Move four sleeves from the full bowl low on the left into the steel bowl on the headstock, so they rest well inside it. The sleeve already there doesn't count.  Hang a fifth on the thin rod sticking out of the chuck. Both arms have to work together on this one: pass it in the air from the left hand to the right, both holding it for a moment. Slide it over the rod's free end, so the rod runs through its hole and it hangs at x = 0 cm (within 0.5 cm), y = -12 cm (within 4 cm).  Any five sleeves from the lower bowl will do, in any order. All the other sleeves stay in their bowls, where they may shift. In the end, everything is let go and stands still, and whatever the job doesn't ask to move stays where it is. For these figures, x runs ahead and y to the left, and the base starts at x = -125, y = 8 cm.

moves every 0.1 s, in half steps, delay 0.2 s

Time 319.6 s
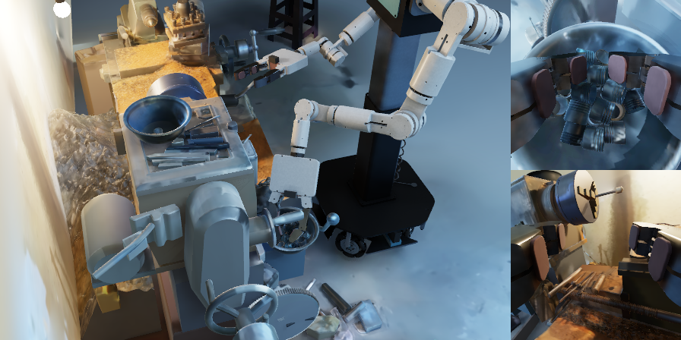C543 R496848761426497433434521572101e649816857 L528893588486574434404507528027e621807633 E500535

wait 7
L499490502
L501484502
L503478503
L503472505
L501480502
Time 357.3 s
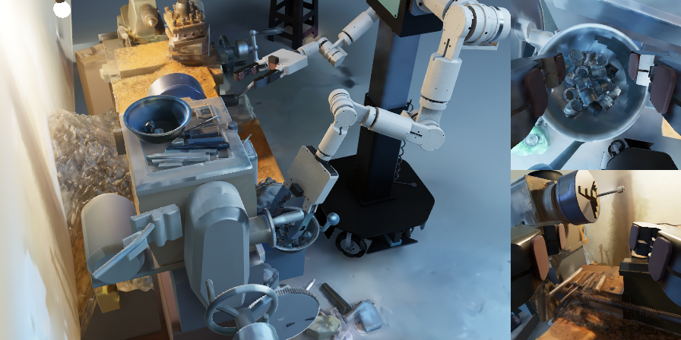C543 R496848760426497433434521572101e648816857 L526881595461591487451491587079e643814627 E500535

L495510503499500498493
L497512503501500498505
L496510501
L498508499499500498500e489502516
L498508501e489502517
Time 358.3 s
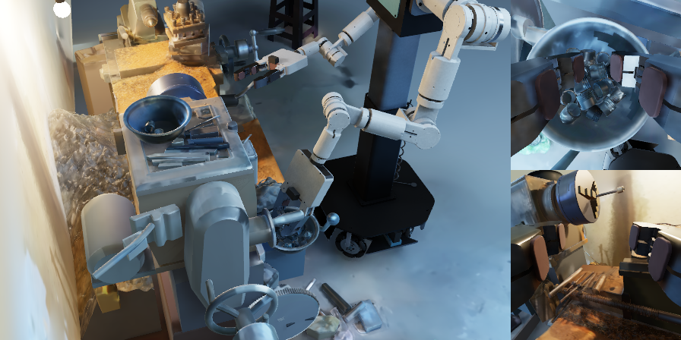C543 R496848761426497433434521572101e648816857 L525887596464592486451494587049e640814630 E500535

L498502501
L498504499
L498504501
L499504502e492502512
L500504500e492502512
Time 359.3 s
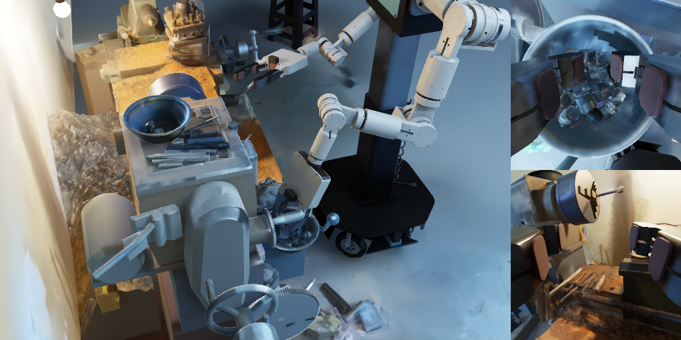C543 R496848761426497433434521572101e648816857 L524889596466593484451497587047e637814632 E500535

hold
hold
hold
hold
hold
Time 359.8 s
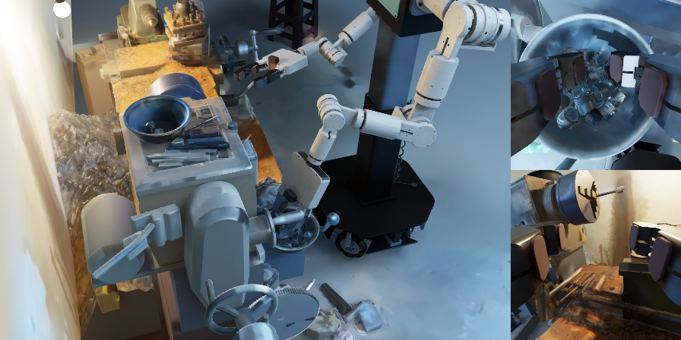C543 R496848761426497433434521572101e648816857 L524890596466593485451497587049e637814632 E500535

hold
hold
hold
hold
hold
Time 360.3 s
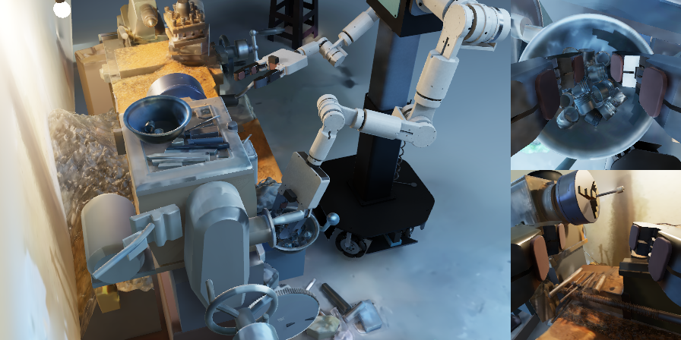C543 R496848761426497433434521572101e648816857 L524890596466593485451497587050e637814632 E500535

hold
hold
hold
hold
hold
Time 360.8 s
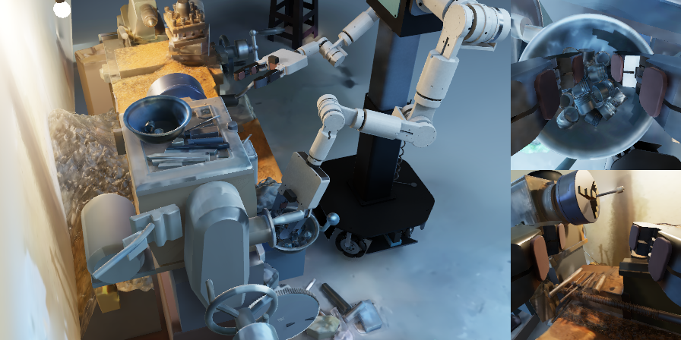C543 R496848761426497433434521572101e648816857 L524890596466593485451497587049e637814632 E500535

hold
hold
hold
hold
hold
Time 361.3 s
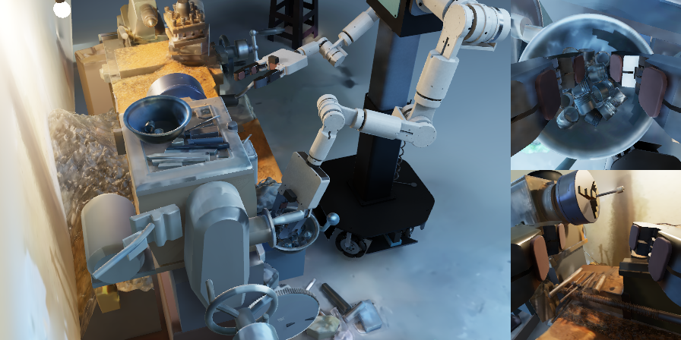C543 R496848761426497433434521572101e648816857 L524890596466593485451497587047e637814632 E500535

hold
hold
hold
hold
hold
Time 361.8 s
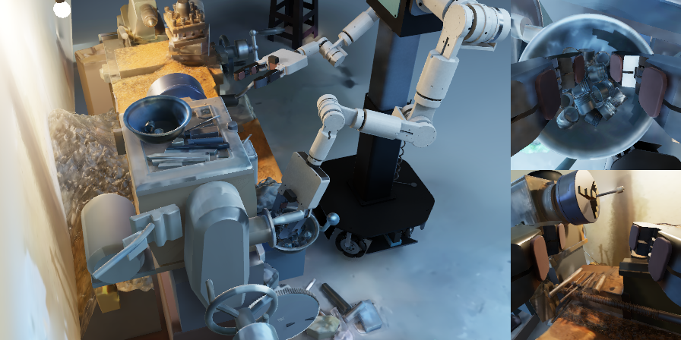C543 R496848761426497433434521572101e648816857 L524890596466593485451497587050e637814632 E500535

hold
hold
hold
hold
hold
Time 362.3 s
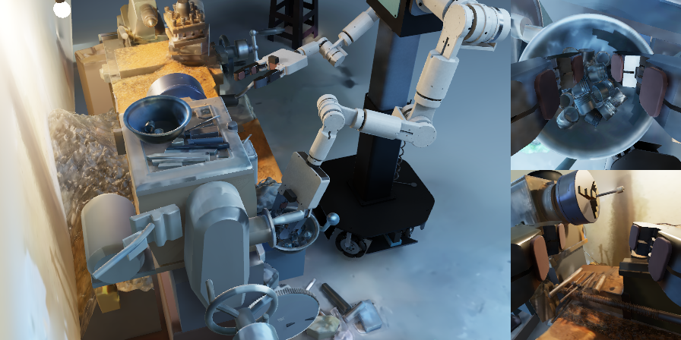C543 R496848761426497433434521572101e648816857 L524890596466593485451497587050e637814632 E500535

hold
hold
hold
hold
hold
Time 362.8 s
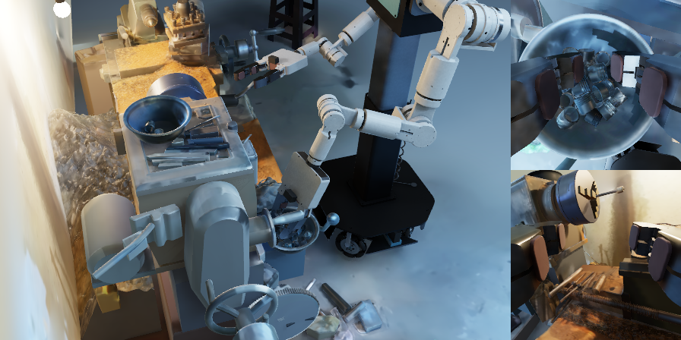C543 R496848761426497433434521572101e648816857 L524890596466593485451497587047e637814632 E500535

hold
hold
hold
hold
L498502499
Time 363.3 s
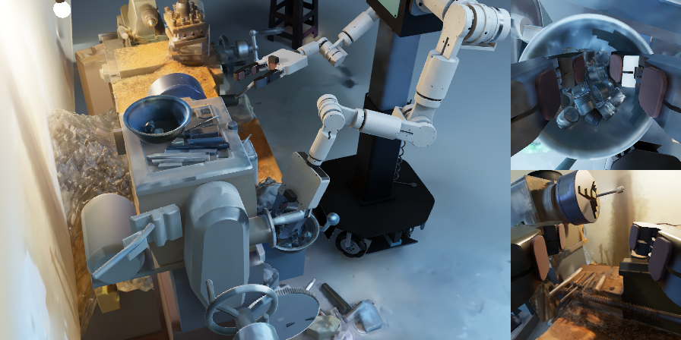C543 R496848761426497433434521572101e648816857 L524890596466593485451497587047e637814632 E500535

L498506501
L498506501
L496504501
hold
L498502499
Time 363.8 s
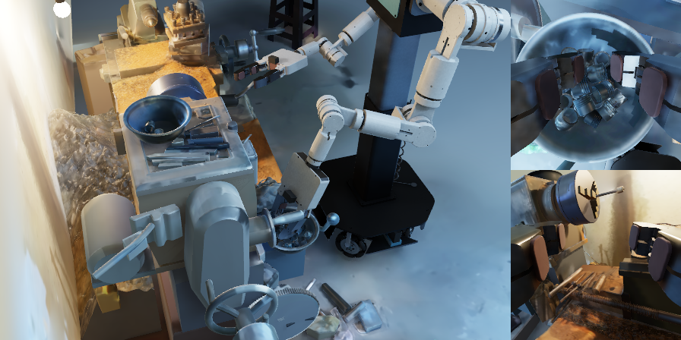C543 R496848761426497433434521572101e648816857 L523891596466593485451497587049e637814632 E500535

L498504499
L498506501
L498506499
L498504499
L498502499
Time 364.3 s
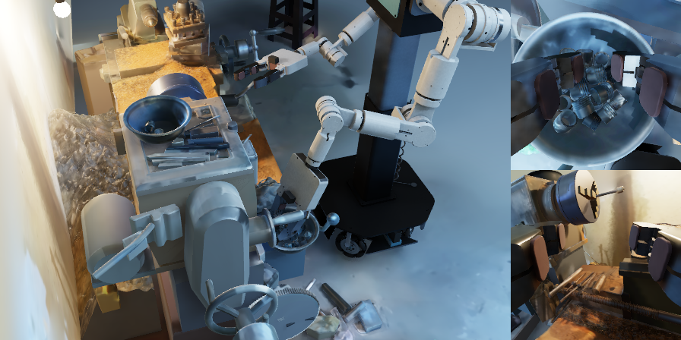C543 R496848761426497433434521572101e648816857 L523892596466593485451497587049e637814632 E500535

L500504500
L500506500
L500506500
L498504499
L498504499
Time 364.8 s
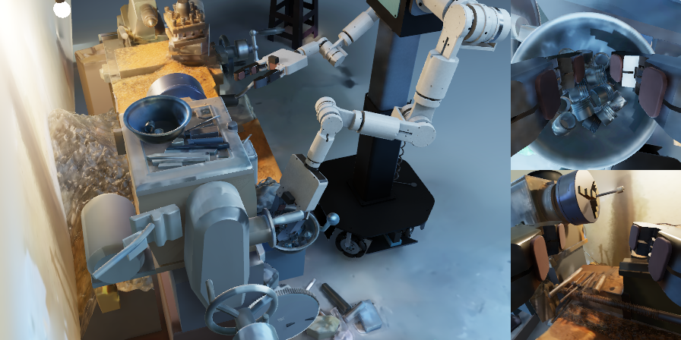C543 R496848761426497433434521572101e648816857 L522893596466593484451496587047e637814632 E500535

hold
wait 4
L502502501
L504502501
L503502503
L503502503
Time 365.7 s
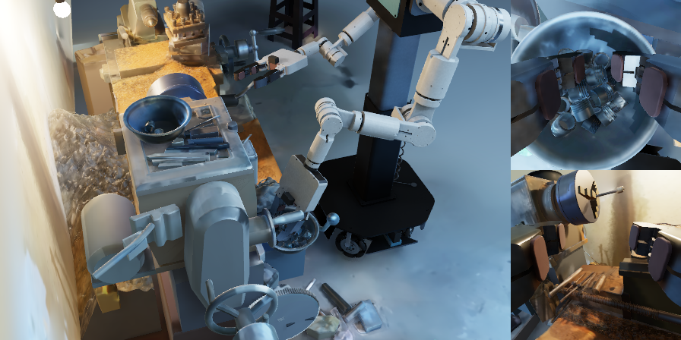C543 R496848761426497433434521572101e648816857 L522893596465593484451496587049e637814633 E500535

L504502501
L504502501
hold
hold
hold
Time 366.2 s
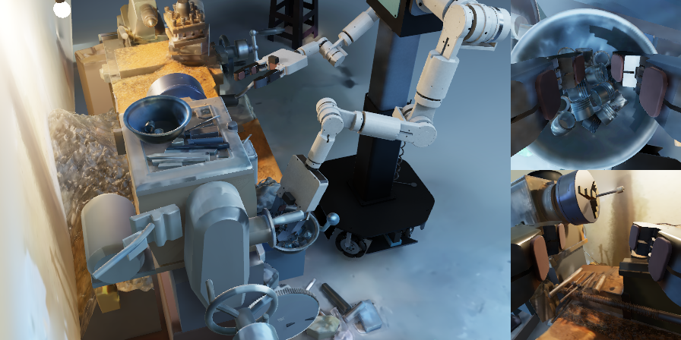C543 R496848761426497433434521572101e648816857 L523893596465592484451497587049e638814633 E500535

hold
L502500501
L504500501
L504502501
L504502501
L504500501
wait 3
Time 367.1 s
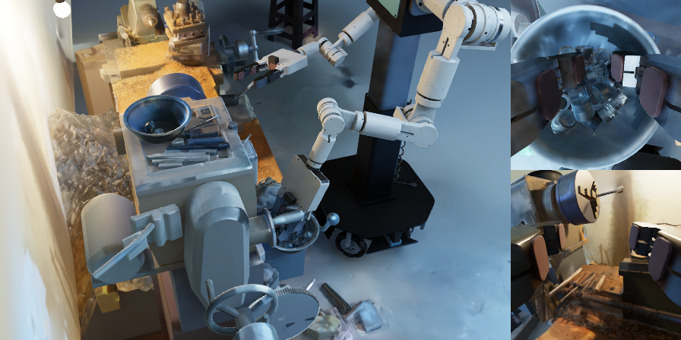C543 R496848761426497433434521572101e648816857 L523894596465592484451497587049e639815633 E500535

hold
L500502500500500500479
L498504501500500500479
L498502501500500500505
hold
hold
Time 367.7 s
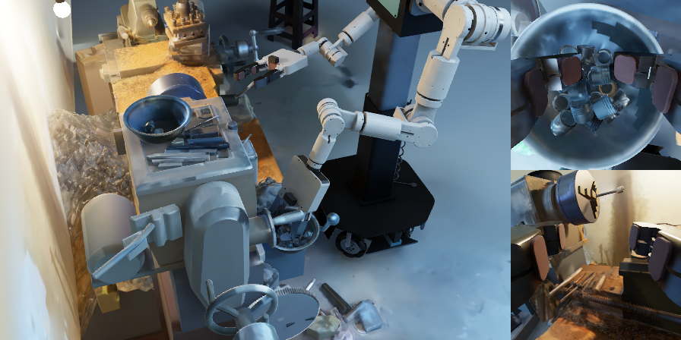C543 R496848761426497433434521572101e648816857 L524894596466593484451497587023e639815633 E500535

hold
L501492502
L502484501
L502476501
L504472501
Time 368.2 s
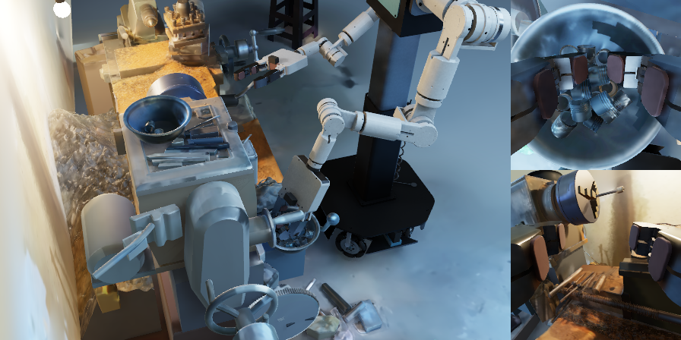C543 R496848761426497433434521572101e648816857 L524894596466593484451497587027e639815633 E500535

L500478500
L500480500
L502474501
L502480501
L502480501
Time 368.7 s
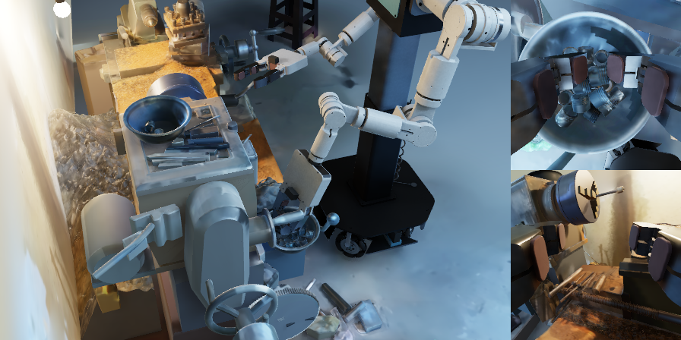C543 R496848761426497433434521572101e648816857 L525887598466593484451497587027e638814633 E500535

L502474501e488498511
L500480500e488498513
L497492503
hold
hold
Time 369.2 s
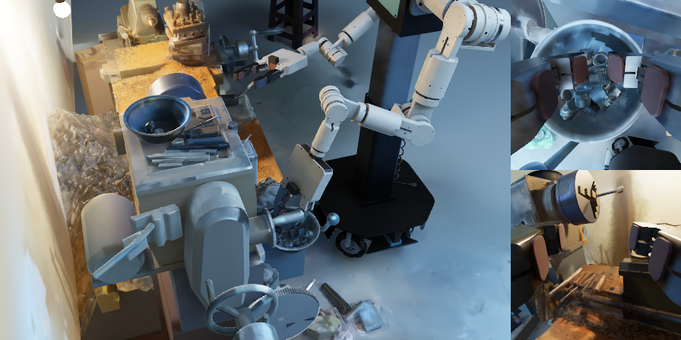C543 R496848761426497433434521572101e648816857 L526883598466593484451497587027e636814634 E500535

hold
L494486498e489496501
L475448494498500501500e466486502
L452398492494500505500e439472503
L438350492493500508500e415456506
L431306494492500512500e395436508
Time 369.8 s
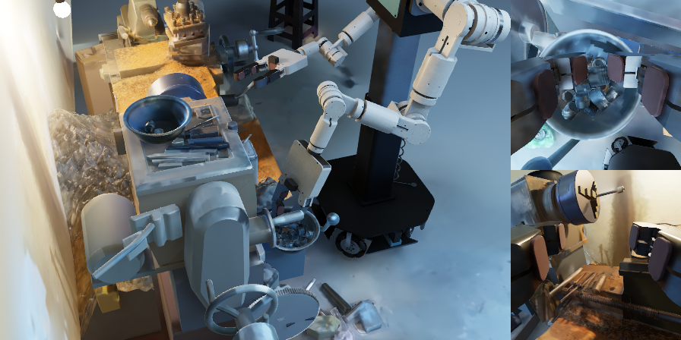C543 R496848760426497433434521572101e648816857 L523876597466592483451498587027e630811635 E500535

L436274498492498514500e384416511
L452258507492498514500e381398515
L470246516492500514500e382380519
L491252524494500515500e396370521
L511262534495498515500e409362525
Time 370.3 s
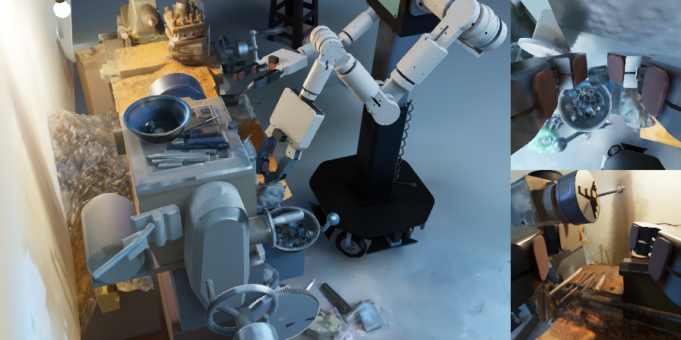C543 R496848760426497433434521572101e648816857 L510822596458587476450500587027e604791638 E500535

L526290539496500513500e427368526
L534318539498502512500e444376525
L539358539499500510500e462396524
L534394533500500508500e475420522
L521438521e488452513
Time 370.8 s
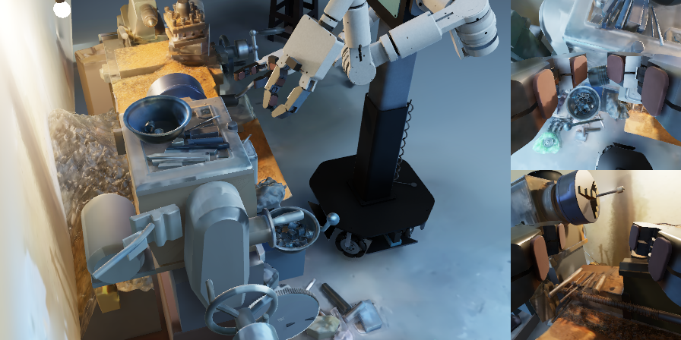C543 R496848761426497433434521572101e648816857 L518764606449581473449497586027e583758644 E500535

L506474508e496482505
L500494500
hold
hold
hold
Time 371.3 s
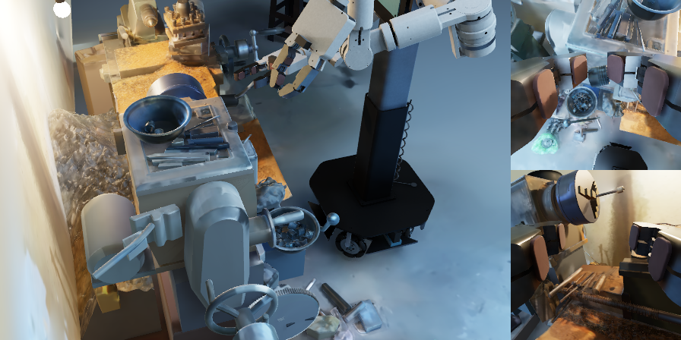C543 R496848761426497433434521572101e648816857 L520756609447580473450496587027e580749646 E500535

L494498500498500501500e500502500
L478494498496502501500e501502498
L454490495493504502500e501498496
L431486492491506503500e500498494
L414486493491508502500e501496490
L399488495491510502500e501492490
L385496499489512503500e501496490
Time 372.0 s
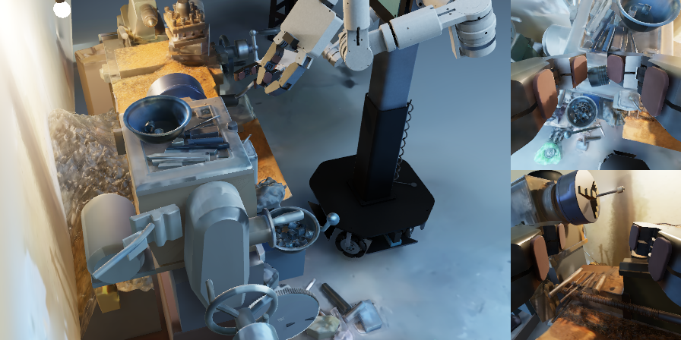C543 R496848760426497433434521572101e648816857 L505754608444577471455501589027e580749645 E500535

L375504505489512503500e502498486
L374516508491512503500e502496486
L369528511493514504500e502496486
L375542513497512503500e502494486
L381552513499512502500e503492484
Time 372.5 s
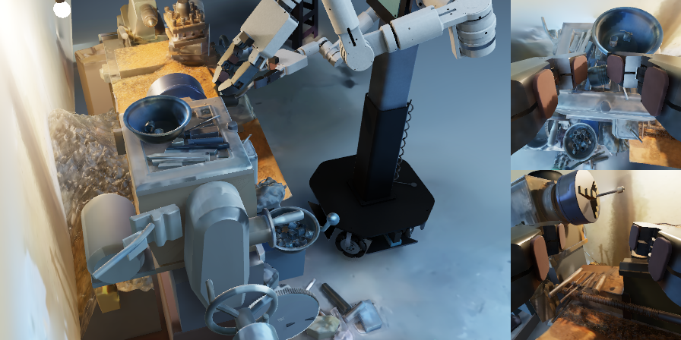C543 R496848760426497433434521572101e648816857 L475754610437572471465507593027e581747642 E500535

L390560511499510502500e502492486
L400564506501508502500e502494486
L413570503503506503500e502496486
L428566497505504504500e502498488
L441560495505504504500e503498490
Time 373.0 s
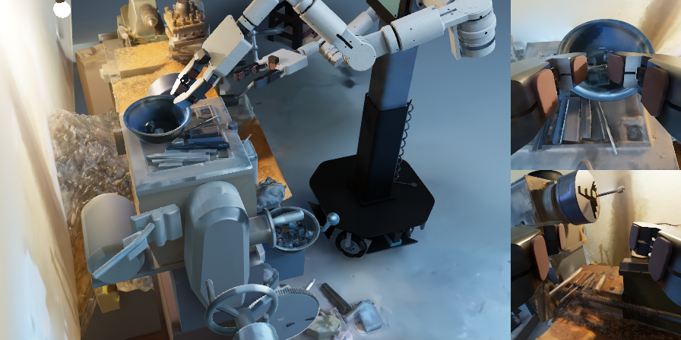C543 R496848761426497433434521572101e648816857 L441770614431569478474505597027e581745638 E500535

L455554489505502504500e503498490
L466546488e502498492
L478534489502498501500e500494494
L487518494e501496496
L495506496e501500498
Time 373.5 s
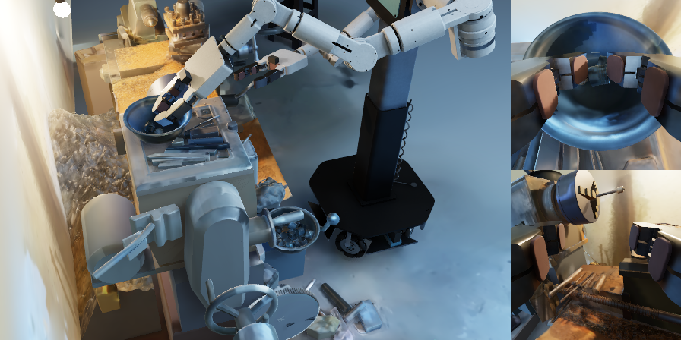C543 R496848761426497433434521572101e648816857 L430783612429568482476501597027e581745636 E500535

hold
hold
hold
hold
L502492501502500501540
L504482501502500501540
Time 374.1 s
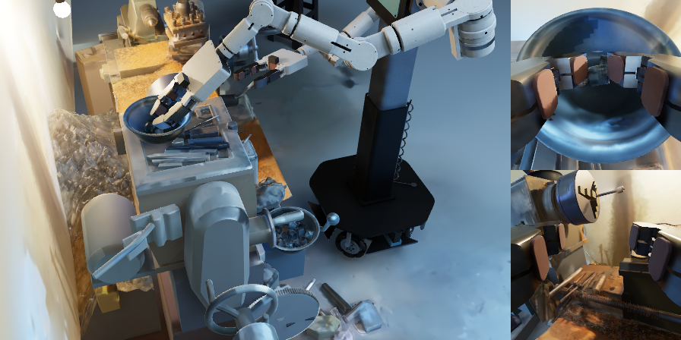C543 R496848761426497433434521572101e648816857 L429784612429569482476501597027e581744636 E500535

L508476500500500500524
L510472503500500500512
L510472503
L510472503
L506482502
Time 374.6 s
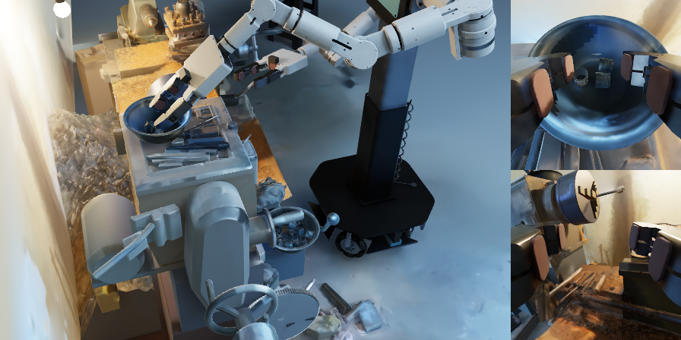C543 R496848761426497433434521572101e648816857 L431779612430569482476500597076e581742635 E500535

L504484499
L508478500
L510472503
L508478502
L506486502
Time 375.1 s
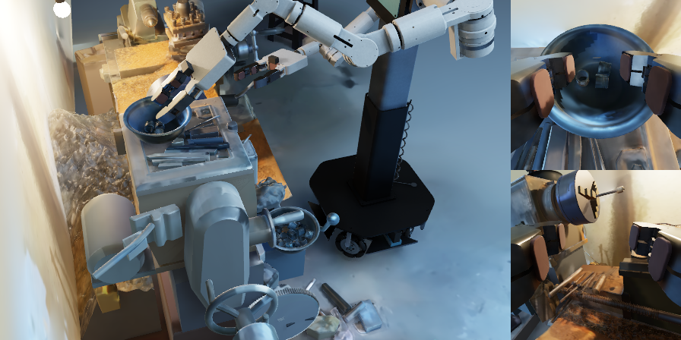C543 R496848761426497433434521572101e648816857 L433774613430569482475500597077e581740635 E500535

L506488502
L504492501
hold
hold
hold
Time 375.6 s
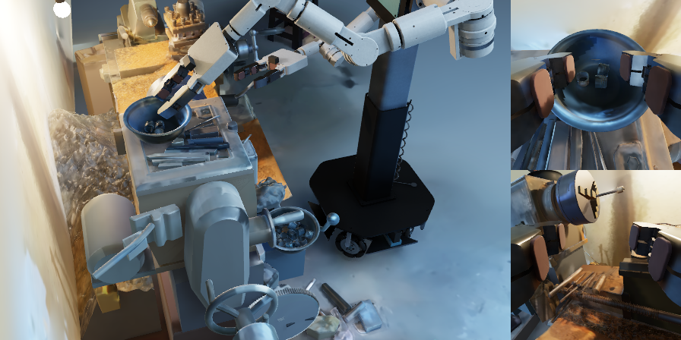C543 R496848761426497433434521572101e648816857 L434770613429569482475500597076e581739635 E500535

hold
hold
hold
hold
hold
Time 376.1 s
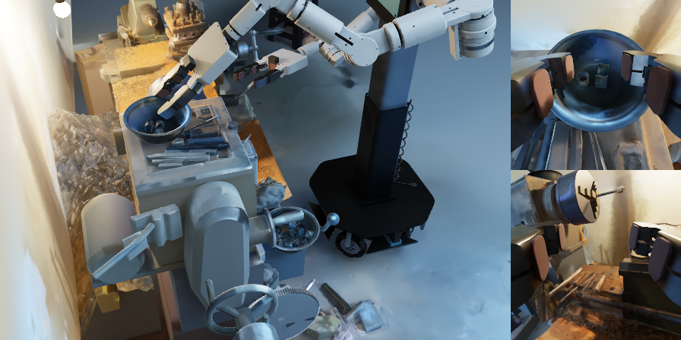C543 R496848761426497433434521572101e648816857 L434770613429569482475500597077e581739635 E500535

hold
hold
hold
hold
hold
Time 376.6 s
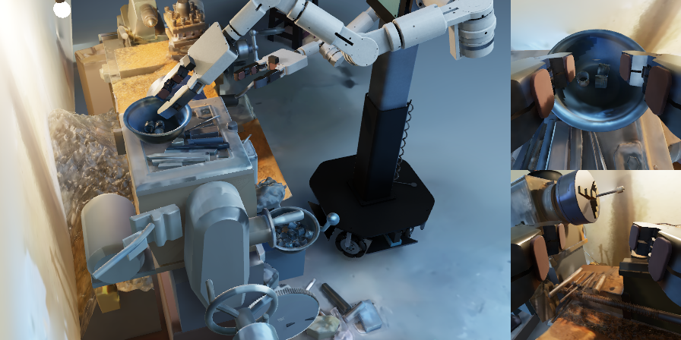C543 R496848761426497433434521572101e648816857 L434770613429569482475500597077e581739635 E500535

hold
hold
hold
hold
hold
